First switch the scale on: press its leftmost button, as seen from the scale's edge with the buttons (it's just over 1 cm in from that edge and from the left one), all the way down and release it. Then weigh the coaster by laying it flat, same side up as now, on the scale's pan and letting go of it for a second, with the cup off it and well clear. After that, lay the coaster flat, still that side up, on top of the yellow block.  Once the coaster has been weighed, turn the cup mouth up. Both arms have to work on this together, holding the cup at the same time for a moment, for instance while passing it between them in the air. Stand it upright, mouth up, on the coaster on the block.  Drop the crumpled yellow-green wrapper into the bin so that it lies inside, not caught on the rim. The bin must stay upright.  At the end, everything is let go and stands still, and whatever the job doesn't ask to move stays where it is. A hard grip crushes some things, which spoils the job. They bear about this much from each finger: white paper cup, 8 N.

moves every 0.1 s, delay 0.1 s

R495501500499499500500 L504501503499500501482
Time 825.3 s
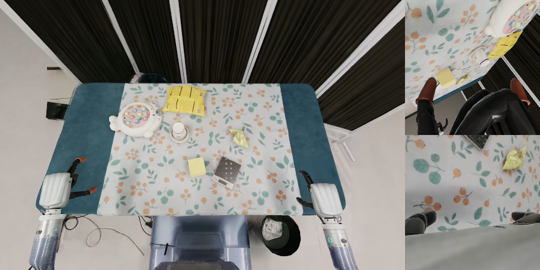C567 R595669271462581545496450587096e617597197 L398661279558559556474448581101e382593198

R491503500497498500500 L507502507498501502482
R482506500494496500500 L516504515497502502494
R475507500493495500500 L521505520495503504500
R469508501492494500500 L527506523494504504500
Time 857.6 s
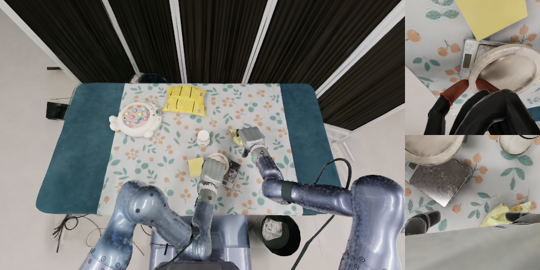C567 R544679315475597496481499598084e581580253 L513682283535594501525490596009e472593254

R468502517 L466495502500496500496
R468502517 L468498502500497500496
R467502517 L474506502500497500496
R470502515 L481512502
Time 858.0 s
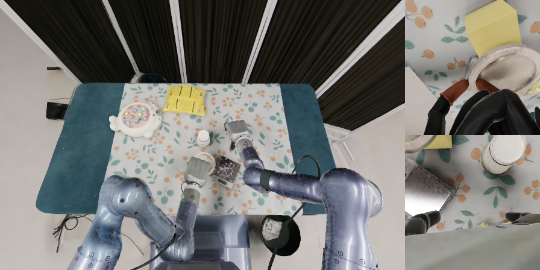C567 R531679323475597496481499598084e570582257 L500681284535593502520491598009e465591257

R479501509 L489511500500498500496
R484501507 L494507501
R486502508 L498505501
R485502506 L498504501
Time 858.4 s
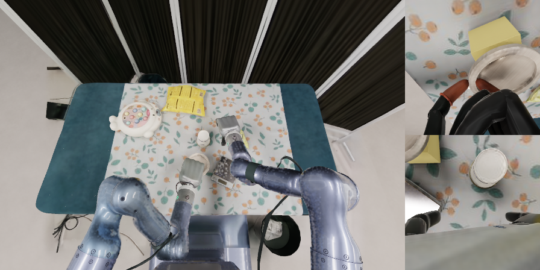C567 R523679328475597496481499598084e562583259 L496685283535594502517491598009e463594257

R488502504 L498503501
R490501504 L499503501
R494501502
R495501501
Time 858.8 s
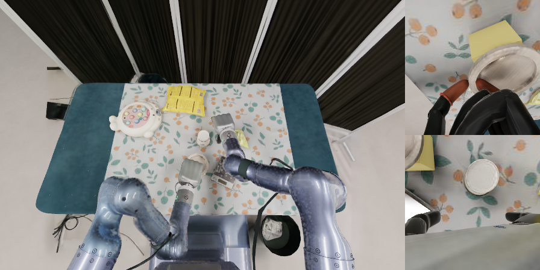C567 R519680330475597496481499598084e558584259 L495686284535594503517491598009e463595257

R494501502
R493501503
R493501503
R493501502
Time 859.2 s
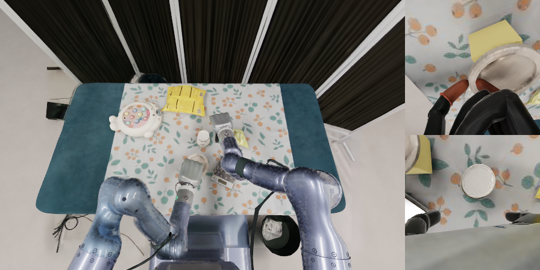C567 R517680331475597496481499598084e557585260 L495686284535594503517491598009e463596257

R496501500
R498501499
hold
hold
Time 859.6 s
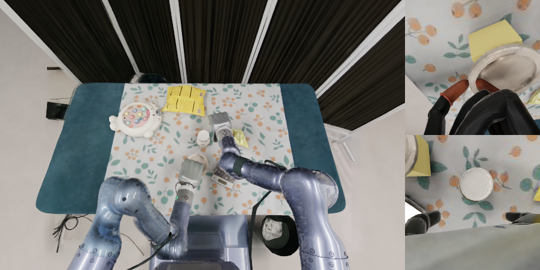C567 R516680331475597496481499598084e555586260 L495686284535593503517491598009e463596257

R492503500 L498504500501499500496
R485506499 L496509500
R477511498 L497509499
R472513499 L499507500
R481509499 L501504500
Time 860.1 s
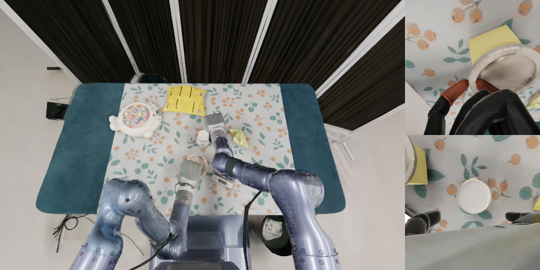C567 R509683331475597496481499598084e550589260 L494689284535593504516490598009e464598257

R490513499 L500503499
R495518501 L500502500
R495517497
R498513498 L500501499500499500530
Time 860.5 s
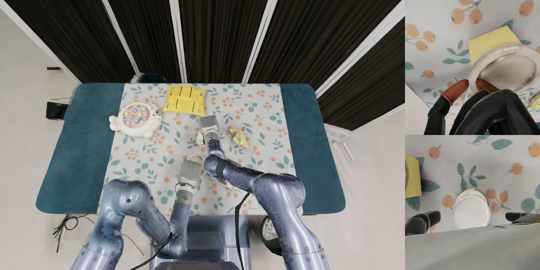C567 R505688331475597495481500598084e545595259 L494690284535593504516489598009e464599256

R500511501 L501501499500499500530
R500509499 L501500499500500500518
R500504499499500500469 L500498500500500500506
R501501500500501500469 L500496500
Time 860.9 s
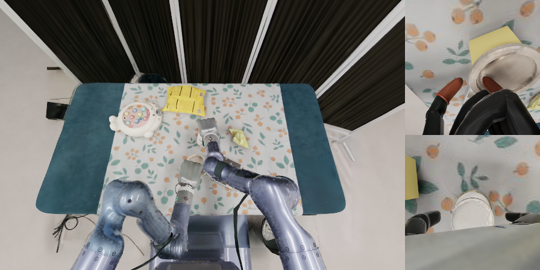C567 R504692331475597495481500598074e544598259 L494690284535593504516489598027e464600256

R500501500500501500491 L501494500
L501492500
L500493500
L500494500
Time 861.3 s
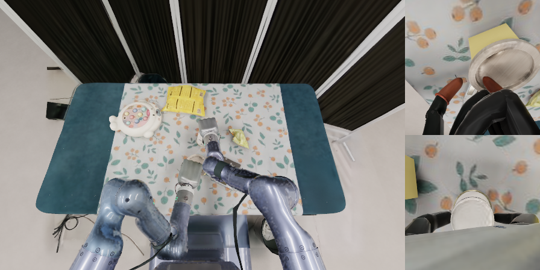C567 R504692331475597496482500598053e544598259 L494688284535593504516490598028e464598257

L500494500
L500492500
L500493500
L500497500
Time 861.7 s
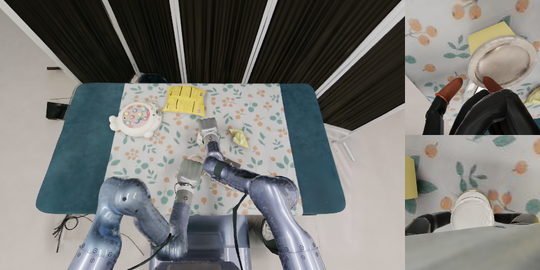C567 R504692331475597496482500598053e544598259 L494685284535593504516490598028e463596257

hold
hold
hold
R500497499500500503500 L498494500499500496540
R500493499499500506500 L496489500499500492540
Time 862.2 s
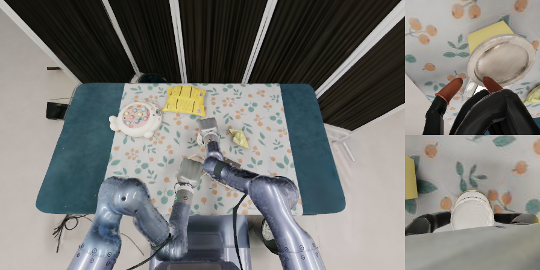C567 R504692331474596495482500598053e545598259 L494684284537593504516490598038e462595257

R502483501499501510500 L492482502499499487540
R503474504500502514500 L490478502498499483526
R504470505500502517500 L488479508497499482513
R503469503500501518500 L489484510497499482505
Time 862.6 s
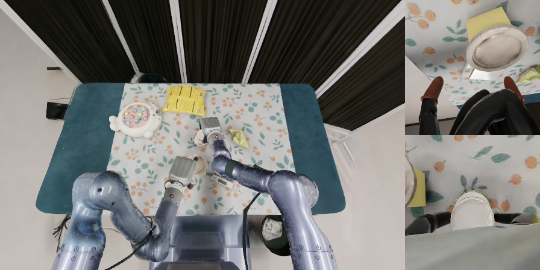C567 R504686330457590493484500599053e554594259 L492677284556583502512489599085e450590259

R503472500500501518500 L489486511497499482500
R503476496500502517500 L490487511497499482500
R503481492499502517500 L489487512498499482500
R502482491499502518500 L489487512498500482500
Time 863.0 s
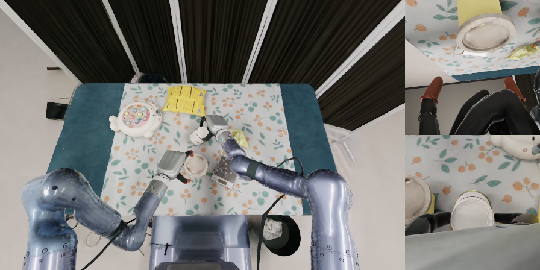C567 R503676328434575492486498599053e570594257 L490670289577563500508490599086e432586258

R503483490500502518500 L489488512497500482500
R502484489500502518500 L489488513497499483500
R502485488500502517500 L489488512498499483500
R501485487499501517500 L490488512498499482500e470508485
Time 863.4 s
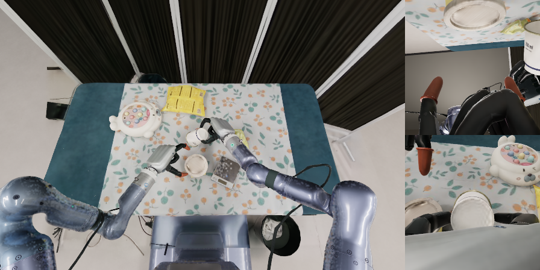C567 R503669323416554493490497599053e584602250 L486664293592539499504493600086e418585253

R501485488499502518500 L490488512498499482500
R502485488499502518500 L490487512498499482500
R501486487499502518500 L491487512498500483500
R501485488500502518500 L491488512498500483500
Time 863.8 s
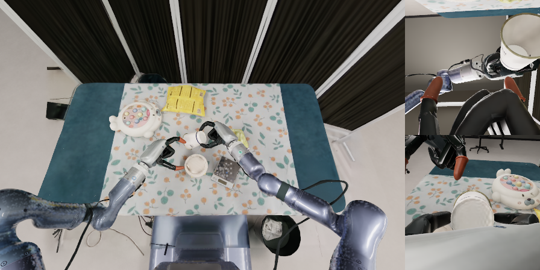C567 R503663317405530494493498600053e593614239 L483658298599511500501496600086e408589248

R500486487499502518500 L492488512498499483500
R501486487499502518500 L492489511498499483500
R501485487499502518500 L494490510499499484500
R501486487499502517500 L494491509499499486500
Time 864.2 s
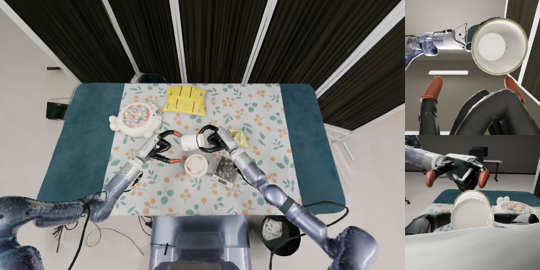C567 R502657311400502496496499600053e594630224 L480652303599484501499500600086e405594245

R501489490500502514500 L497495505500500492500
R502493493500501510500e480524473 L499499501
R503495496500501507500
R503494497499502507500
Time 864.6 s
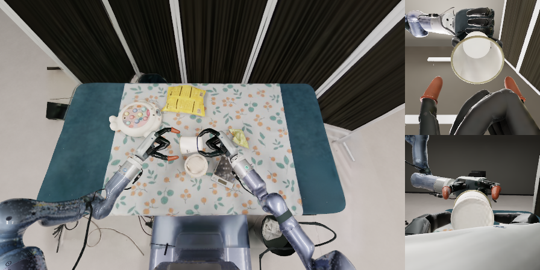C567 R502653307401484497497499600053e586642211 L479651305597475501498500600086e404598244

R502497497499501505500
R502496497499501505500
R502496497500501505500
R502498499500501503500
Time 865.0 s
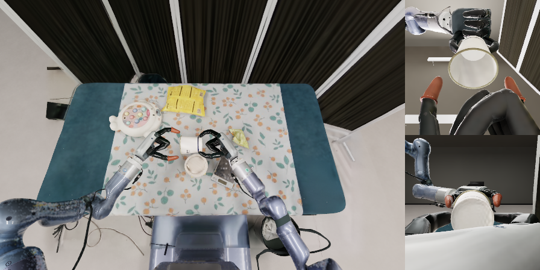C567 R502651305403475498498500600053e582646206 L479650305597474501498500600086e404598244

R502500501
R503501501
R502501501
R502501501
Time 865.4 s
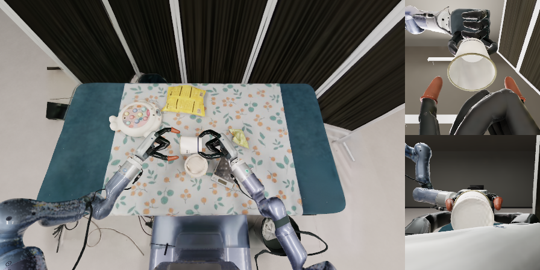C567 R502651305404473499499500600053e581647205 L479650305597474501498500600086e404598244

R502502501
R502501501
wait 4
L503500500
L507500500
L512500500
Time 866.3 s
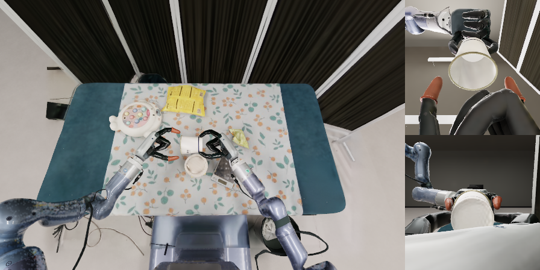C567 R502651305404474499499500600053e581647205 L479651304597475501498499600086e405598244

L514500500
L513500500
L510500500
L508500500
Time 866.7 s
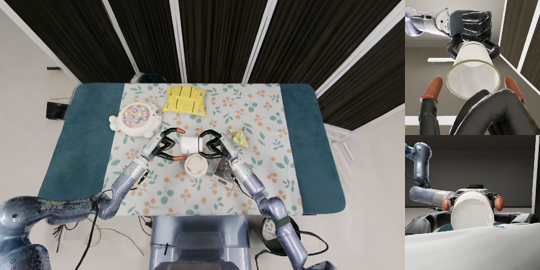C567 R502651305404474499499500600053e581647205 L484650304597474501498499600086e406599245

L508500500
L506500500
L504500500499500500476
L502501501499500501476
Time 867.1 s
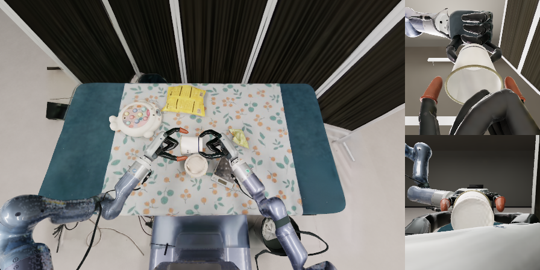C567 R502651305403474499499500600053e581647205 L487650304597474501498500600083e408600246

L501501501500500500490
hold
hold
hold
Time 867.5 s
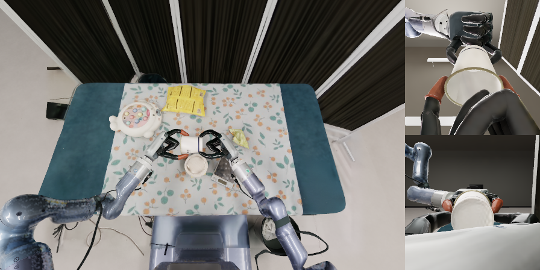C567 R502651305403474499499500600053e581647205 L487651304597474501499500600067e408600246

L499499500
L498500500
hold
L498500500
L498500500
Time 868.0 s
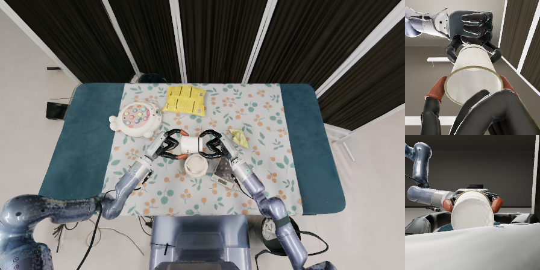C567 R502651305403474499499500600053e581647205 L487650304597474501498500600067e408600246

L498501500
L497501500
L497501500
L497501500
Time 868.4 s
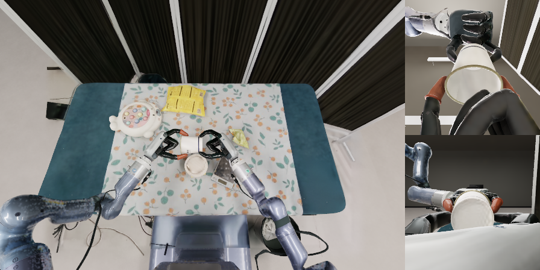C567 R502651305403474499499500600053e581647205 L486650304597474501499500600067e407600246

L497501501
L497501501
L498501501
L498501501
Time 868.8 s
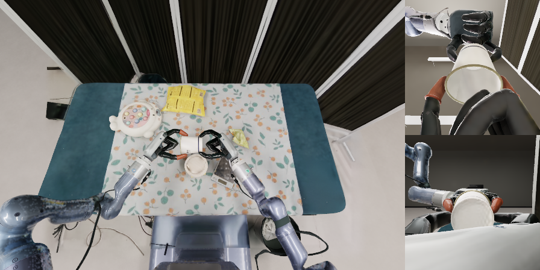C567 R502651305404474499499500600053e581646205 L486650304597474501499500600067e407599246

L498501501
L498501501
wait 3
R500500500499501498540
R500500500499502496540
R502500499498503492522 L502499498
R503500498496504489509 L503499498
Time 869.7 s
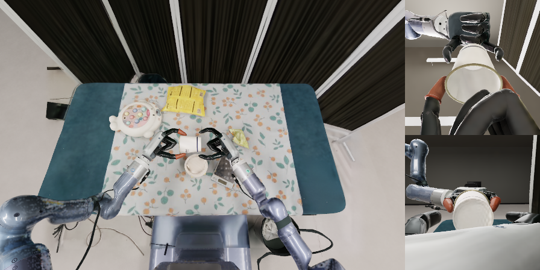C567 R503651305403478502501501600086e586642208 L485651305597475502498500600067e407599246

R515502499495505486505 L503500497501502503500
R524502499494505486500 L504501497501502506500
R531504502494506486500 L505504496503504510500
R531506504494506487500 L506506495504505514500
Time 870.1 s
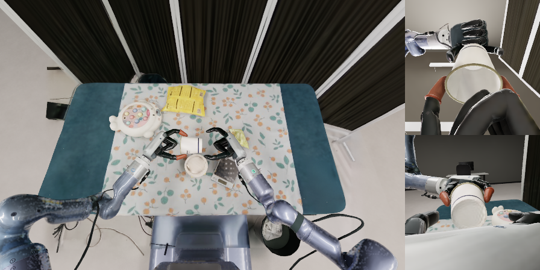C567 R510650305400497509509506599089e601624220 L486651304598481499500498600067e407597247

R531511509494506487500 L506506494505506517500
R530514512494506487500 L506505494505506517500
R528515514495506486500 L506506494505505517500
R528515515495506486500 L507507494505505517500
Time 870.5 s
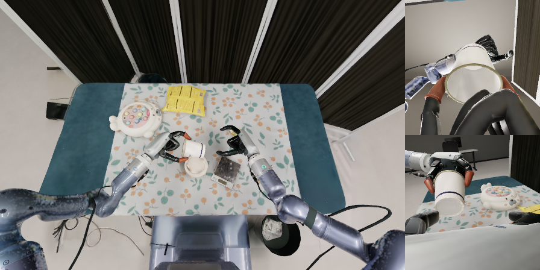C567 R522655310403517517519511598089e605609227 L488654302599506491510491599067e410589249

R529515515494506486500 L507506494504506517500
R529516515494506486500 L507506494504506517500
R529515515495507487500 L507506493505506517500
R529515515495507487500 L507506493505506517500
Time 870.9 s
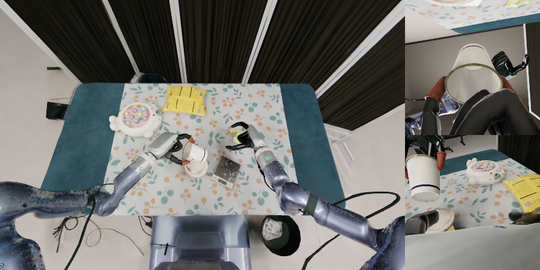C567 R533661317410537523529513595089e603599235 L491657300593533485520488597067e415580251

R529515516495506486500e485477520 L507506493505506517500
R530515516495506486500e483479520 L507506493505506517500
R530514516495506485500 L508507493504505517500
R530514515495507486500 L507507493504505518500
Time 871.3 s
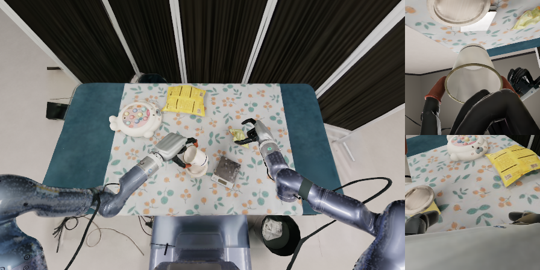C567 R544667324421555527539512591089e597592243 L493660297580557481532487594067e423572253

R530514516495507487500 L507507493505506517500
R530515515495507486500 L506507494505506517500
R527515514495506486500 L504509496505506517500
R525516513495506487500 L503510497505506517500
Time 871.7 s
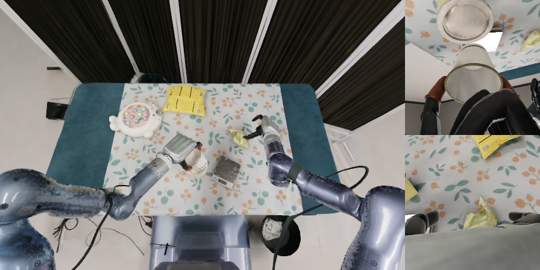C567 R556673332437572529549509586090e588590249 L495663296561577481542489590067e435565254

R517521508495507487500 L502511497504505518500
R508524503495507486500 L502511497504505518500
R501516499497503492500 L502507497503504510500e518498499
R499512497498503494500 L502506498502503507500e511500499
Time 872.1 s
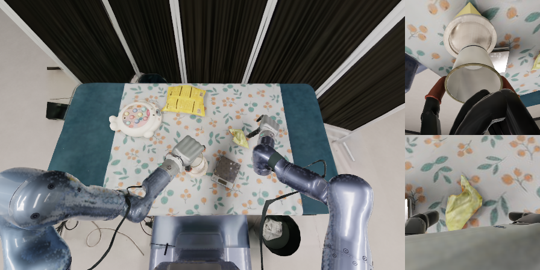C567 R561681335452583528557506582090e577594255 L495667295539591483551495586067e448561254

R501512498498504492500 L500505500502502507500
R495514496498502493500 L503504499502503507500
R499511497499502494500 L500505499501502506500
R501507498499502495500 L501504499501501504500
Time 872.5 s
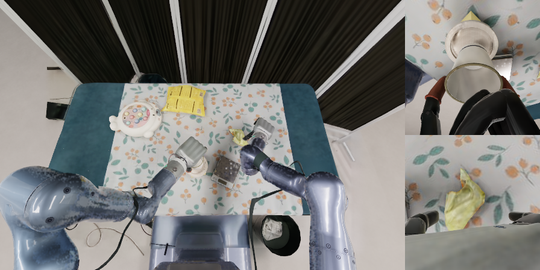C567 R559687334460588527560503580090e570599257 L495669295529594484554497584067e453561253

R501505498499502496500 L500503499501501504500
R502504499499502497500 L501502499501501503500
R501505499499502497500 L500502500501501502500
R500504499500501496500 L500502500501501503500
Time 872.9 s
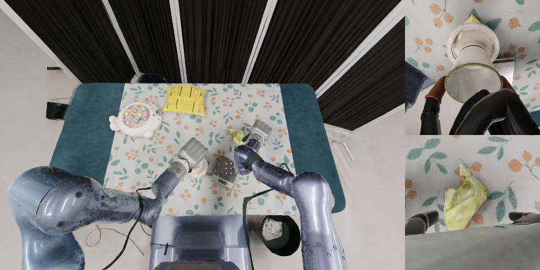C567 R558690333464590526562502578090e565602257 L495670295524596485555499583067e457561253

R500505498500501496500 L500501500501501503500
R502502500500501497500
R503499500
R503497501
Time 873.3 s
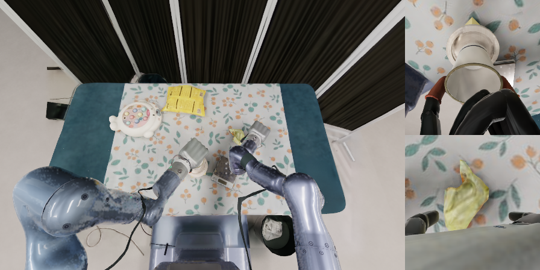C567 R558692333467591525563501578090e562605258 L495670295522597486556499583067e458561252

R503497500
R503497500
R503497501
R503498501
R502499500
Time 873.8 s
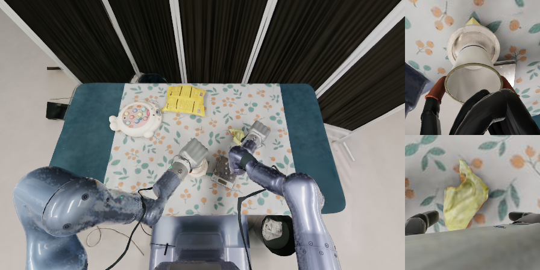C567 R558692333468591526563500578090e561604258 L495670295521597486556500583067e458561252

hold
hold
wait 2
R493502500 L500503500
R486504501 L500506500
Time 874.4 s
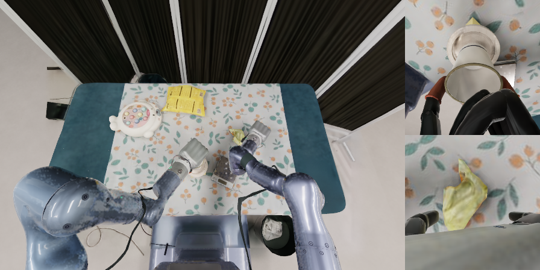C567 R558692333469591526563500577090e561605258 L495670295521597486556500583067e459562252

R480512499 L500508501
R479519499 L500509501
R486522498 L500508501
R492522498 L500506500
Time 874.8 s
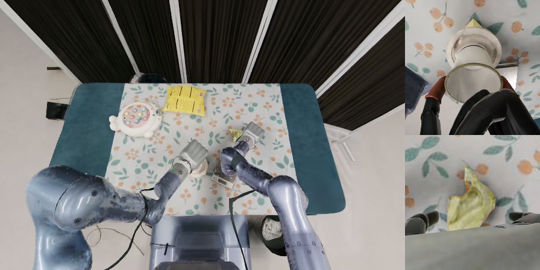C567 R552696333469591527564499577090e554610257 L495674295521597485556500583067e459564253

R498518500 L500504501500500500525
R498517499 L500503501500500500525
R498510499499499500460 L500501501500500500513
R498505499499499500460 L501500500500500499505
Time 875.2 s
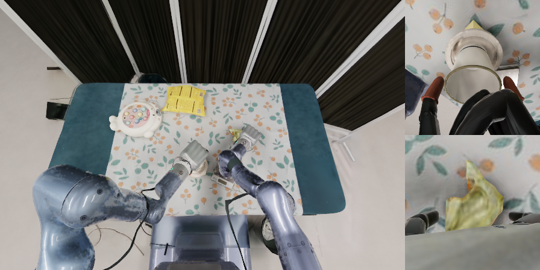C567 R551703333469591526564500577081e550615254 L495675295521597485556500583083e459566254

R499502500500500500460 L501490500
R498502499500500500460 L500480501
R497502498500500500460 L495472500
R498502498500500501460 L488470497
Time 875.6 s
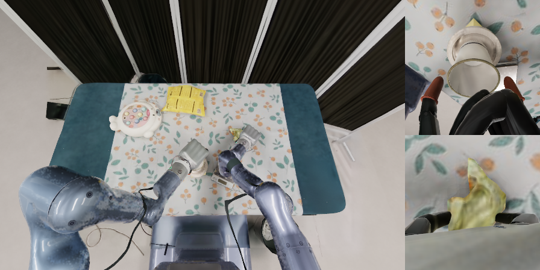C567 R551704333469591526564499577052e549616254 L495671295521597485556500583084e457562252

R498502499500500501460 L478478495
L472486494
L479494496
R499495499 L484494497
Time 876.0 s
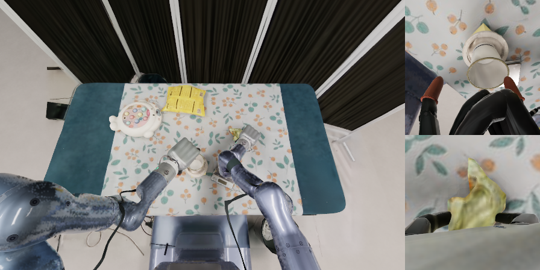C567 R551704333469591527564499577052e550616254 L486663292521597485556500583084e449554249

R499489499 L484494496
R502486501 L482495497
R504486503501501499460 L486495498
R503488502501501499460 L490496498
